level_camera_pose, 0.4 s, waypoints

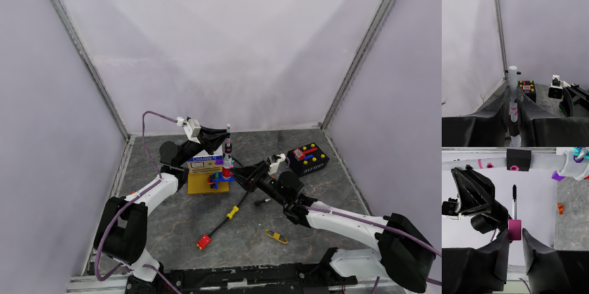R 41 609 414, -73 -2 68, -1 100 2, 19. L 7 510 510, 83 -39 39, 44 6 -90, 12. Camera 893, -1 76 66, 100 2 0
R510652354427498568499600502019 L502628378583461539544506410012

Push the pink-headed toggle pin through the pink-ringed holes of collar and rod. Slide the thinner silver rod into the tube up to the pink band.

R510652354427498568499600502000 L502624377584463539543504410000
